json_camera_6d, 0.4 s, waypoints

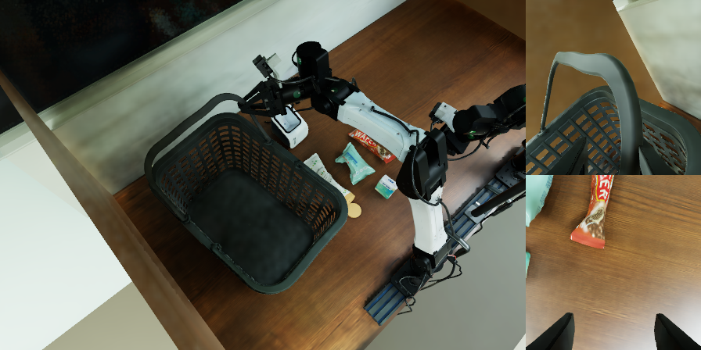R 498 -99 994, -35 14 93, 62 -70 34, 48. L -44 -164 823, -95 31 -2, -19 -53 82, 30. Camera 1011, -1 -45 -89
{"right": {"position": [0.498, -0.099, 0.994], "rotation": [-0.702, -0.695, -0.155, 0.622, -0.705, 0.341], "gripper": 0.048}, "left": {"position": [-0.044, -0.164, 0.823], "rotation": [-0.243, -0.789, -0.565, -0.190, -0.532, 0.825], "gripper": 0.030}}

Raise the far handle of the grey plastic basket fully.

{"right": {"position": [0.499, -0.099, 0.995], "rotation": [-0.701, -0.697, -0.151, 0.624, -0.702, 0.343], "gripper": 0.049}, "left": {"position": [-0.006, -0.144, 0.778], "rotation": [-0.133, -0.506, -0.852, -0.311, -0.795, 0.521], "gripper": 0.030}}
